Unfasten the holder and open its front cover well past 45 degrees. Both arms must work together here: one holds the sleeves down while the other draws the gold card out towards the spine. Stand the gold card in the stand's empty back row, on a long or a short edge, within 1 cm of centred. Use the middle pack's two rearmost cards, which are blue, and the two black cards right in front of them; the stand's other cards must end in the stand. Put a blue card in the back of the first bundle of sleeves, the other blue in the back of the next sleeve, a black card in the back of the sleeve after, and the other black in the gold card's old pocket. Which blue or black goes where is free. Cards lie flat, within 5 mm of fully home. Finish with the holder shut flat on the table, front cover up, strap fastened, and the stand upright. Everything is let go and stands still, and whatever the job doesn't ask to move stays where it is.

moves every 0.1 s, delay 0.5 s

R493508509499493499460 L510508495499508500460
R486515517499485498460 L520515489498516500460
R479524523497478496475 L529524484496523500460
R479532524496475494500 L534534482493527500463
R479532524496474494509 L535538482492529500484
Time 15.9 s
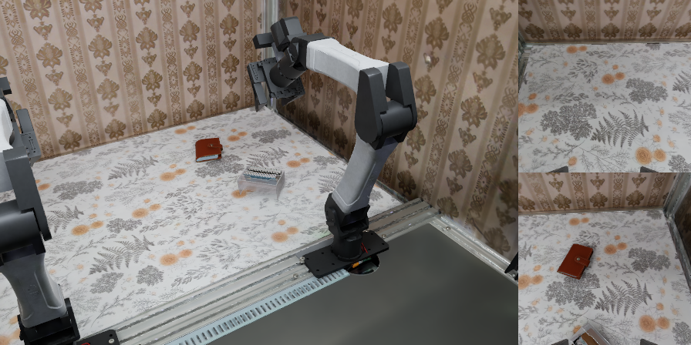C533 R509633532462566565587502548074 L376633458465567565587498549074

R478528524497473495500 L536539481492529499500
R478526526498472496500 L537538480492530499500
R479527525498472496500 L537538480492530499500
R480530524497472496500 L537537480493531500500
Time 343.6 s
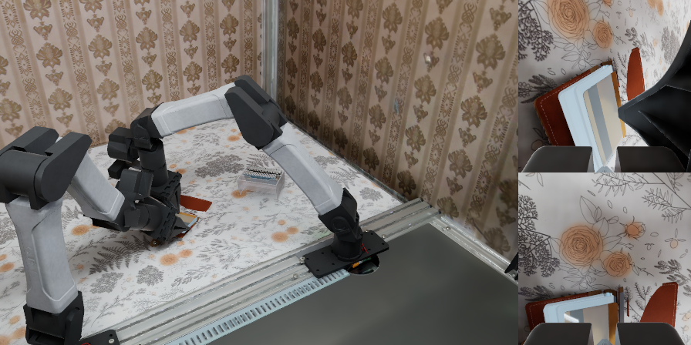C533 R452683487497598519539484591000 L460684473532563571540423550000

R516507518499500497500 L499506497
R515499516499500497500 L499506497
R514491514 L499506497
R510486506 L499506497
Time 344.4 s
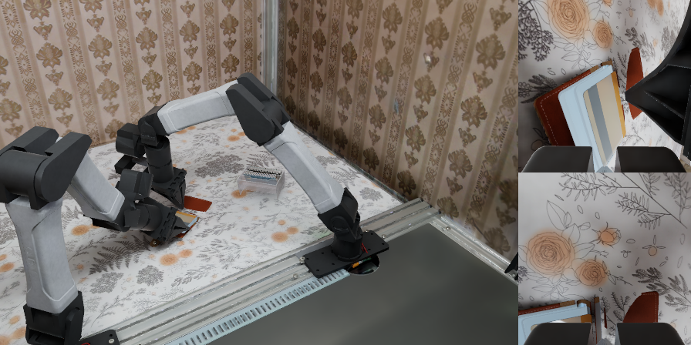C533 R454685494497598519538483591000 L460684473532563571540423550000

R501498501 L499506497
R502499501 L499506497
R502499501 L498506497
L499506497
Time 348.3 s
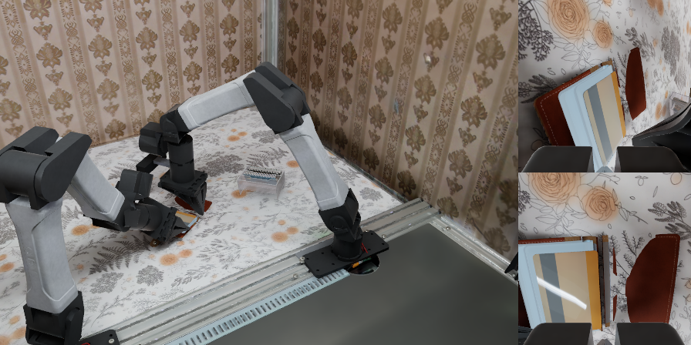C533 R467684486497600503539498592000 L460684473532563571540423550000

L498506497
R500501500 L498506497
R499503500 L499506497
R499504499 L499506497
R499504499 L499506497
R500505498 L498506497
R500506498 L499506497
R500507498 L499506496
R501508498 L499506497
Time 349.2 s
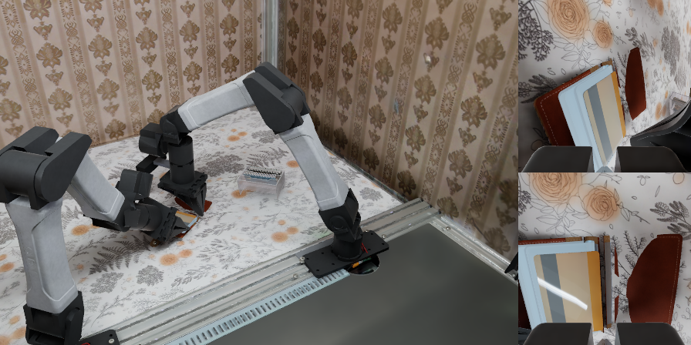C533 R467684486497600503539499592000 L460684473532563571540423550000

R501509499 L498506497
R501509498 L499506497
R501509498 L499506497
R502510498 L498506497
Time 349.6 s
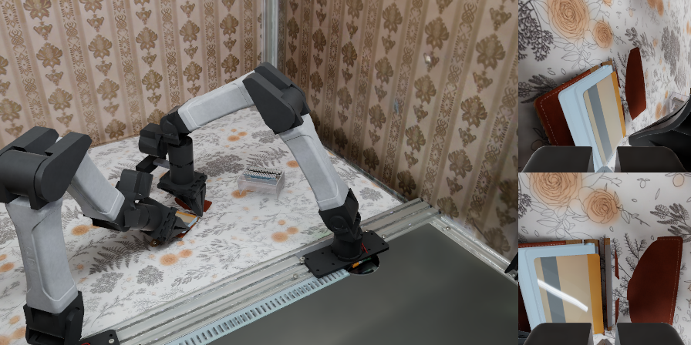C533 R467685486496600503540499592000 L460684473532563571540423550000

R502510498 L498506497
R502509498 L499506497
R502508498 L499506497
R502508498 L499506497
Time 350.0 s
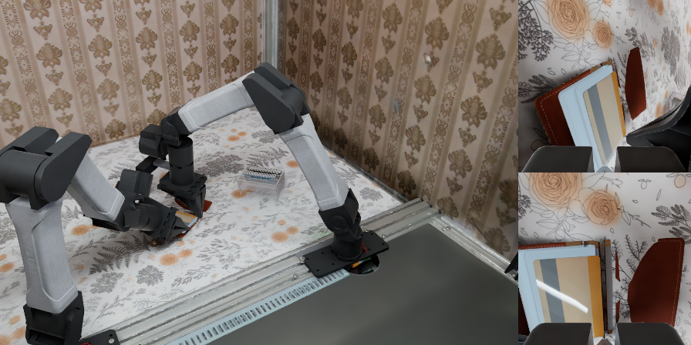C533 R466685486495600503540499592000 L460684473532563571540423550000

R502508498 L499506496
R502508498 L498506497
R502508498 L498506497
R502508498 L499506497
R502508498 L499506497
R502508499 L499506497
R502507499 L498506497
R502507499 L499506497
R502507498 L499506497
R502507499 L499506497
R502507499 L498506497
R502507499 L498506497
R502507498 L499506498
R502507498 L499507499
R502507499 L500507500
R502507499 L500507501
R502507499 L501507501
R502507499 L501507503
R502507499 L501508504
R502507499 L501508505
R502507498 L500508505
R502507499 L499508504499499503500
R502507499 L498508504499499503500
R502507499 L498508503499499503500
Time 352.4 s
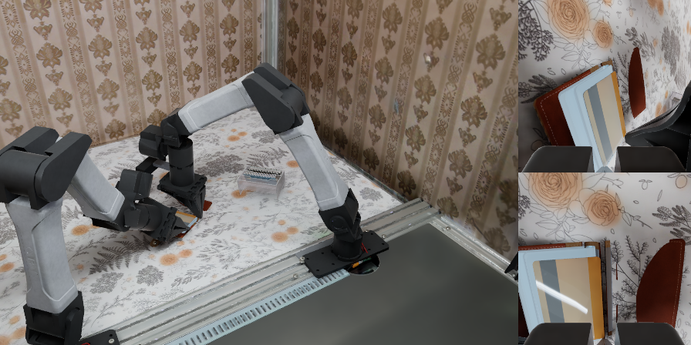C533 R466686486495600504540498592000 L460684474532563571540423550000

R502507499 L499509503499499503500
R502507499 L499509503499499503500
R502507499 L498509503499498503500
R502507498 L498509503499498503500
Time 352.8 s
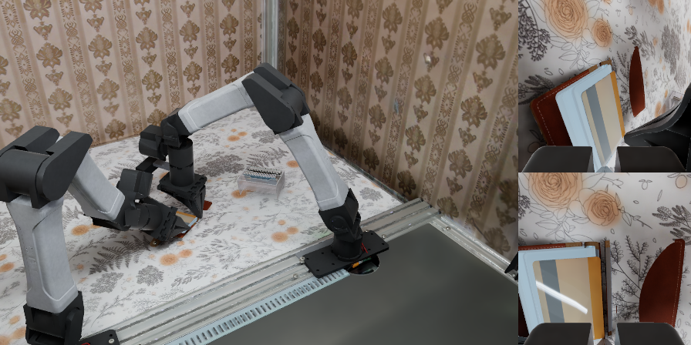C533 R466686486495600504540498592000 L461684474534563570540423550000

R502507498 L498509503498498503500
R502507499 L498509503498498503500
R502507499 L498509503499498503500
R502507499 L498508503499498503500
R502507498 L498509503498498503500
R502504499 L498507503499498503500
R501500499 L498505503499498503500
R501496500 L498504502499498503500
R500493500 L499501502499498503500
R499490501 L499499502499498503500
R499487502 L499498502500498503500
R495485504 L499496502500498503500
R487482507501500503500 L499495502500498503500
R477481511504500505500 L499494502501498503500
R472482512507500505500 L499492502502498502500
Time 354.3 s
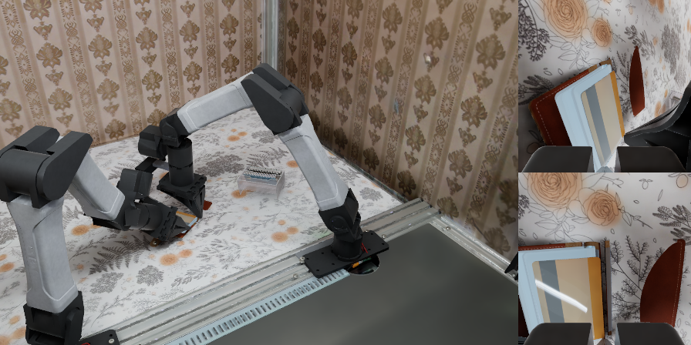C533 R466686486497600503540498592000 L461684474534563570540423550000

R478485510507500505500 L499492503502499502500
R481487511508501504500 L499493503
R483487513508501503500 L500492504502499502500
R482487514509501503500 L500492504502499502500
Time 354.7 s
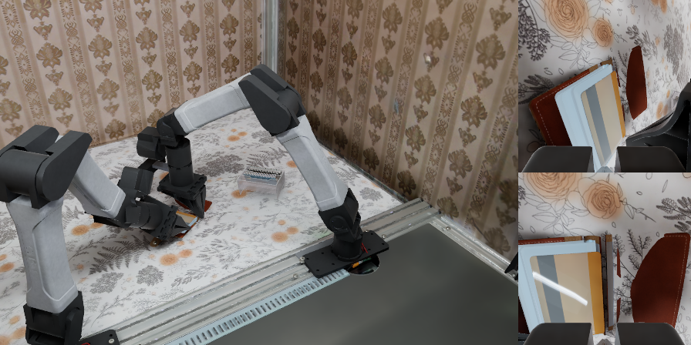C533 R467685485500600502539498592000 L461684474533565569540424552000

R484486513508501503500 L500492504503499502500
R487487512506501503500 L500493504503499501500
R487488512505501503500 L500493504503499501500
R488489512504501502500 L500494504
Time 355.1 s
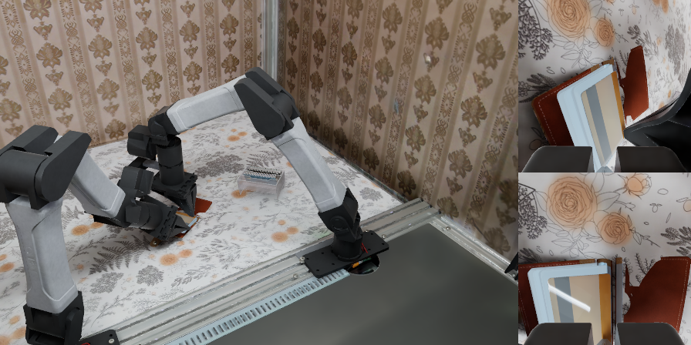C533 R461685485498600505538496592000 L461684474533565568540425552000

R490491511504501502500 L500494504
R489494512504501503500 L500494503
R490494511504501503500 L500494503
R491493511504501503500 L500494503
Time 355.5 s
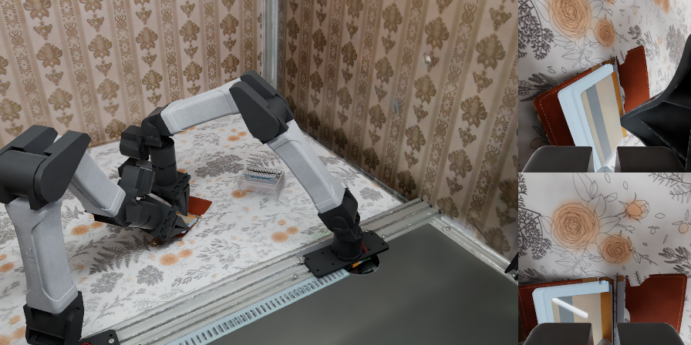C533 R457685487497600509538493592000 L461684473532566568541426553000

R491493511504501504500 L501495504
R491493511504501504500 L501495504
R491493511504501504500 L501495503
R491493511504501504500 L501495503
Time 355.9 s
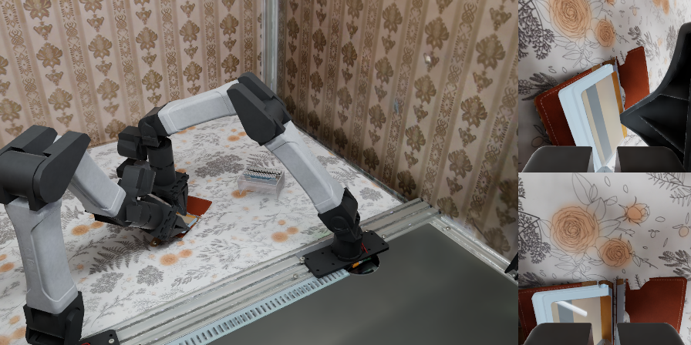C533 R456685487499600509538492592000 L460684473531566568542426553000

R492494510504501503500 L501495503
R497494507503501502500 L501495503
R500495503 L501495503
R500495501 L502496502
R501495500 L502496502
R500495500 L502496502
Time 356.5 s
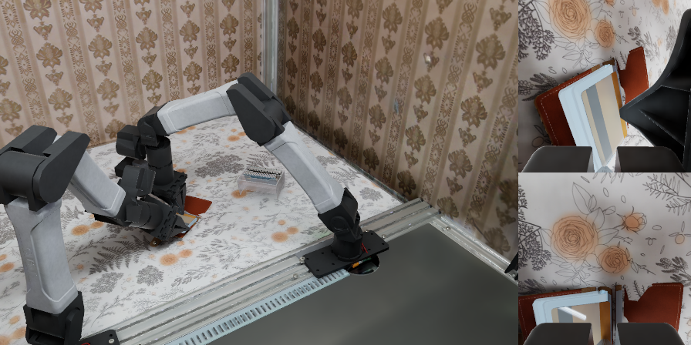C533 R454685488497599511538492592000 L460684473530566568542426553000

R500496499 L502496502
R500496499 L502496502
R500496499 L502496502
R500496500 L502496502
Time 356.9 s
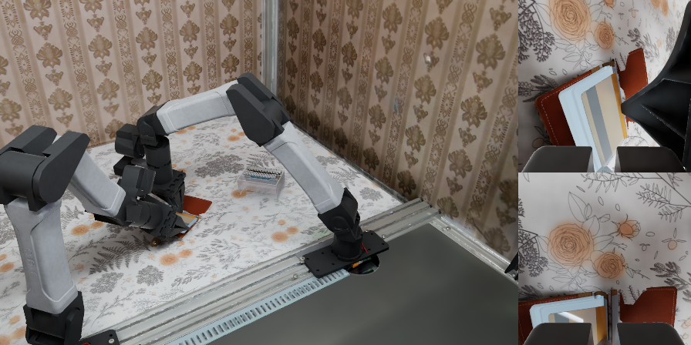C533 R454685489496599513538490592000 L460684473530566569542426553000

R500496500 L502497501
R500496499 L502497501
R500496500 L502498501
R500496500 L502498501
R500496499
R500496500
R500497499
hold
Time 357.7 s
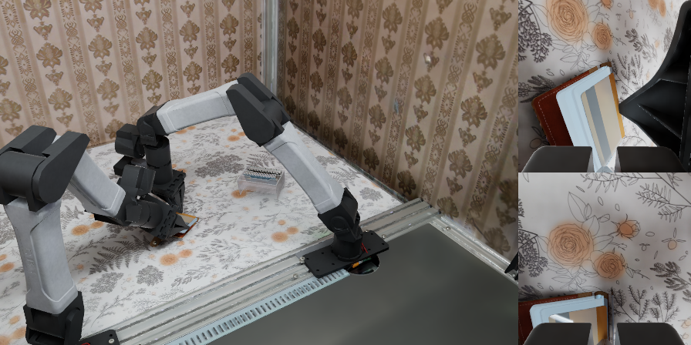C533 R454685489496599513539490592000 L460684474530566569542426552000

hold
hold
hold
hold
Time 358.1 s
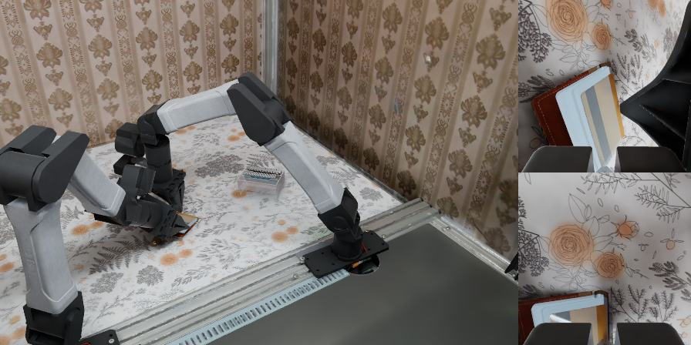C533 R453684489495599513539490592000 L460684474530566569542426552000

R501503500
R501504500
R502505499
R502507499
R502508499
R502509500
R501509500
R502510499
R502510500
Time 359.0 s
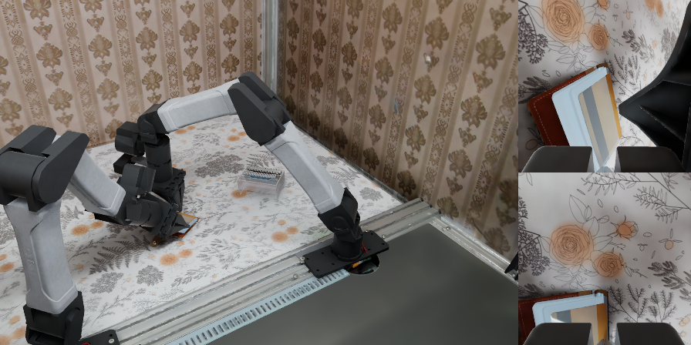C533 R454684489495599513539490592000 L460683474530565570542425552000

R503511500
R502510500
R502511500
R503511500
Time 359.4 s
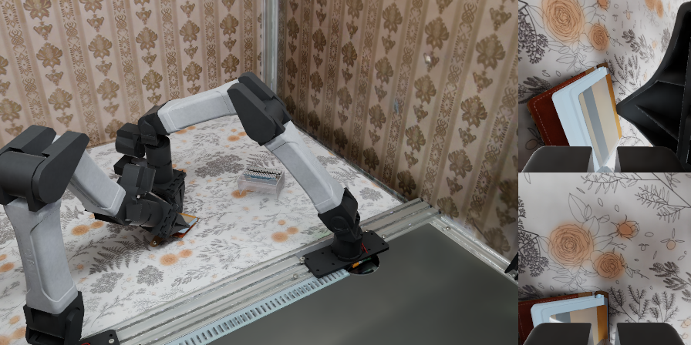C533 R453684489495599513539490592000 L460683474530565570542425552000

R503510500
R503510500
R503510500
R502510500
